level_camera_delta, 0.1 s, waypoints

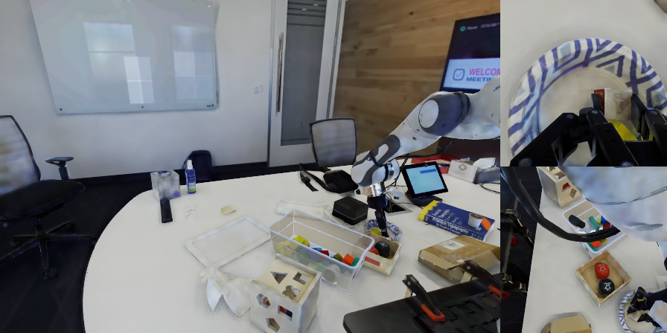R 569 634 931, 24 89 -38, -46 -24 -86, 34. Camera 662, 1 35 94, 100 -1 0

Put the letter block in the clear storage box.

R500490495500500499466
